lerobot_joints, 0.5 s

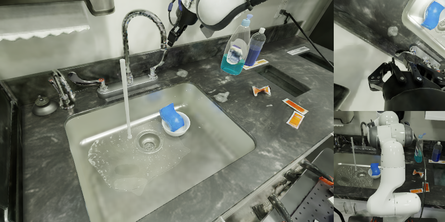R joints 6 28 1 -97 -10 153 -14, 784 90 166, 47 -1 -88, -41 88 -23, 38. Camera 257 530 467, 54 -46 -71, -58 -81 8
{"j1.pos": 6.0, "j2.pos": 28.4, "j3.pos": 1.2, "j4.pos": -96.5, "j5.pos": -10.1, "j6.pos": 153.0, "j7.pos": -13.9, "grip.pos": 43}

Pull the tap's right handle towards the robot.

{"j1.pos": 8.7, "j2.pos": 42.1, "j3.pos": -0.9, "j4.pos": -80.4, "j5.pos": -11.3, "j6.pos": 150.8, "j7.pos": -8.8, "grip.pos": 0}
